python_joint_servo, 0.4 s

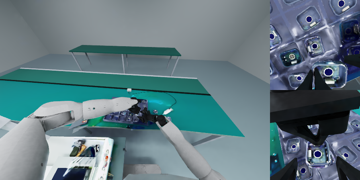R joints 0 -23 27 101 -8 -21 32, 513 13 102, 47 79 -40, 86 -51 -1, 57. L joints 69 38 -98 -98 122 46 -50, 539 54 98, 15 -9 -98, -50 -86 0, 4. Torso joints -239. Base. Camera 158 59 777, 72 0 -70, 0 -100 0
right.servo_j([-0.005, -0.407, 0.479, 1.769, -0.144, -0.360, 0.561])
right.gripper.move(0.057)
left.servo_j([1.197, 0.667, -1.714, -1.713, 2.130, 0.802, -0.876])
left.gripper.move(0.004)
torso.move(-0.239)
base.move(0.000, 0.000, 0.000)

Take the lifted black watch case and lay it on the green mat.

right.servo_j([-0.023, -0.385, 0.492, 1.745, -0.137, -0.360, 0.555])
right.gripper.move(0.058)
left.gripper.move(0.000)
